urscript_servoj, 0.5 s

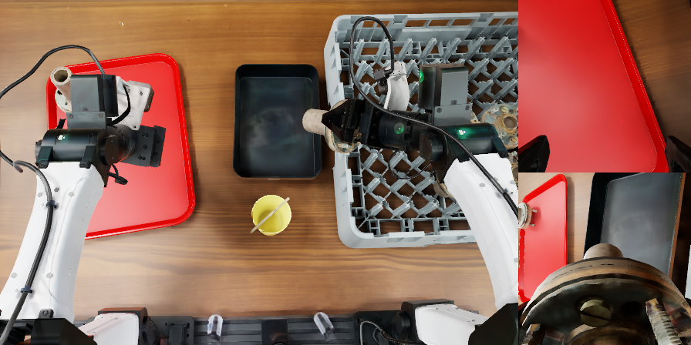R joints 2 83 63 -36 -36 16, 350 -131 210, 42 62 -67, 12 -76 -63, 93. L joints 1 82 65 -47 4 12, 343 236 178, 44 -8 -89, -22 -97 -3, 76. Camera 42 30 909, 30 -1 -95, -3 -100 0
servoj([0.0408, 1.4425, 1.1066, -0.6285, -0.6202, 0.2874]) # right
rq_move(6) # right
servoj([0.0255, 1.4368, 1.1429, -0.8275, 0.0731, 0.2100]) # left
rq_move(52) # left

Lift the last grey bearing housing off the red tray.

servoj([0.0319, 1.5419, 1.2813, -0.8564, -0.5775, 0.0498]) # right
rq_move(115) # right
servoj([0.1711, 1.6023, 1.2903, -0.7935, 0.0767, 0.1882]) # left
rq_move(51) # left
